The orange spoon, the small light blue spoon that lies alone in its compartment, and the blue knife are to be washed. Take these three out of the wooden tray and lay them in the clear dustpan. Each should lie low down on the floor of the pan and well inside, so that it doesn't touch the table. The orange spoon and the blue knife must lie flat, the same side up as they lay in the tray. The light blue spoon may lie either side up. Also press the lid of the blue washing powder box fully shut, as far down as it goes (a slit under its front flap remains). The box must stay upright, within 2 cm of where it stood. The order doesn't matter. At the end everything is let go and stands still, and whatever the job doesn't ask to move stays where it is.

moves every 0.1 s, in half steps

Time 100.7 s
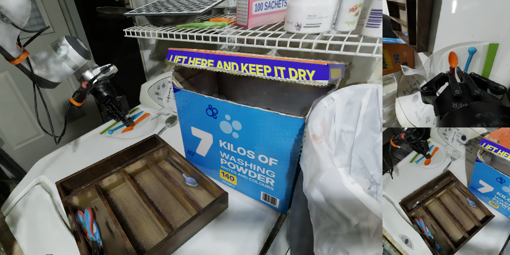C535 R436609414553578468432562540019e395487337

R485400511506514493500
R503362495509526488500
R517338482514534487500
R532352463517540484500
R542376449519544484500
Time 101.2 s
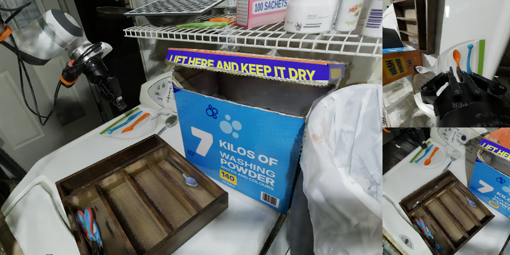C535 R434590415548581467440559554019e391482331

R545418444519548482500
R546450442521552483500
R547472438521552483500
R546480435520554485500
R548482434522552485500
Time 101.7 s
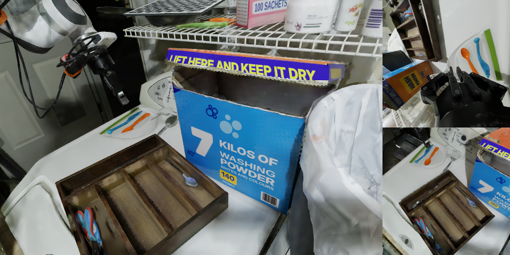C535 R440584407542583463462553576019e389478325

R549482436525552484500
R552482435525552484500
R550484434525552482500
R550484434525552484500
R548484434525550484500
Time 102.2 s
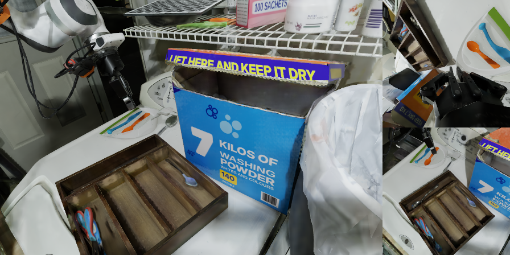C535 R448585398534586463491542590019e389476320

R548484434527550484500
R546484433525550484500
R546484433525552484500
R544486433525552484500
R544486435525552484500
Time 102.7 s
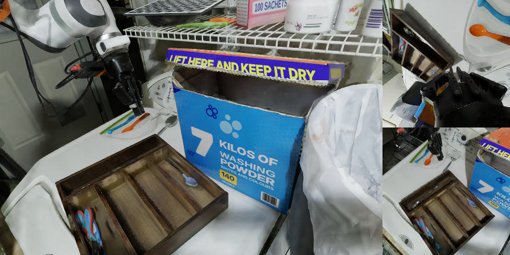C535 R456585389527590467522528593019e388474315

R544486433525552484500
R542486432525552484500
R542486434524552486500
R542488434524550486500
R539488436524550486500
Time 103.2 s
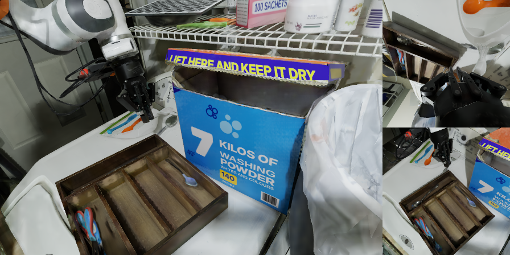C535 R464585380523594473551512585019e386472310

R536490441524552486500
R530490446522552485500
R532494448520548487500
R534500449519544488500
R541512446513530491500
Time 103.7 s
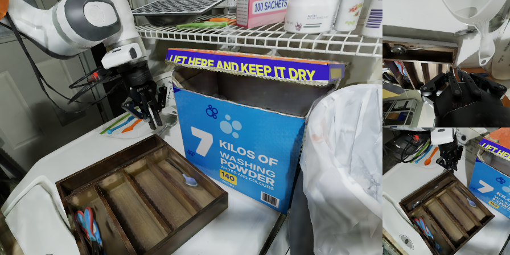C535 R470587373521596480573499568019e385471306

R544520447508520492500
R541522453503510495500
R534518463500506494500
R530520473497504495500
R528518478497502495500
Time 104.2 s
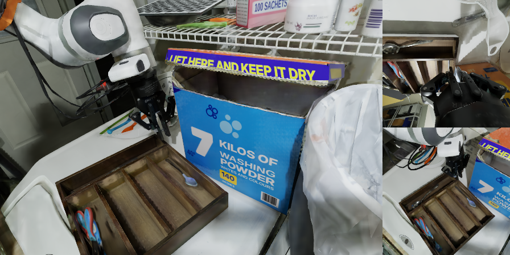C535 R475591367520596482578496563019e387471305

R530518481497500495500
R530516481496500493500
R530514481496500493500
R530512481496500493500
R530512481495500495500
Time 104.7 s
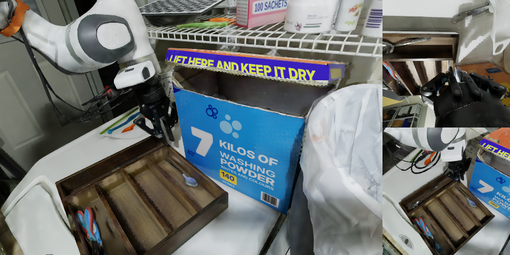C535 R478594366520596482578496563019e389472306

R527510482495500495500
R525504484495500495500
R522500487496500493500
R521496489496500493500
R521494489496500493500
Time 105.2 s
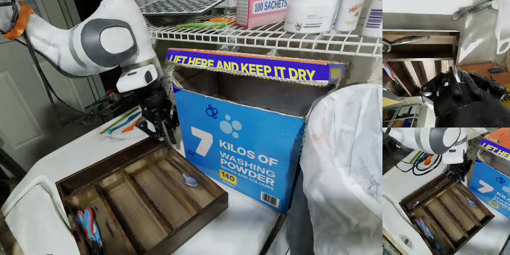C535 R479596365520596482578496563019e391472307

R519494488496500493500
R517496492497500495500
R512496495
R506498500
R504498501
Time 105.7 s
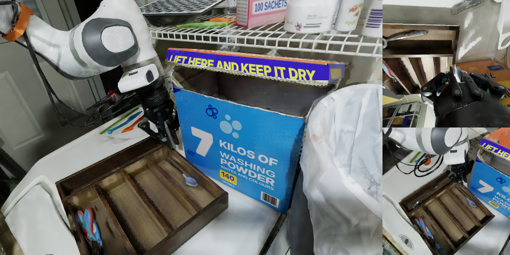C535 R481595363522596481577495563019e391472307

hold
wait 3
R500518500500500500506
R502536500500500500506
R504548501500500500505
R504554501
